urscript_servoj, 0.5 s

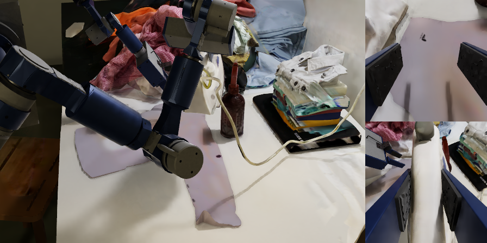R joints -42 86 76 -102 44 99 -10, 526 -65 328, 45 60 -66, 77 -64 -6, 26. L joints -13 64 46 -101 -47 34 -86, 570 211 83, 54 -20 -82, -34 -94 0, 58. Camera -62 -1105 842, 39 77 -51, 89 -45 0
servoj([-0.7390, 1.4992, 1.3187, -1.7771, 0.7642, 1.7334, -0.1747]) # right
rq_move(177) # right
servoj([-0.2257, 1.1122, 0.7966, -1.7542, -0.8251, 0.5918, -1.4927]) # left
rq_move(82) # left

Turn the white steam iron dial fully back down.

servoj([-0.7319, 1.5000, 1.3314, -1.8108, 0.7501, 1.7584, -0.1458]) # right
rq_move(210) # right
rq_move(84) # left
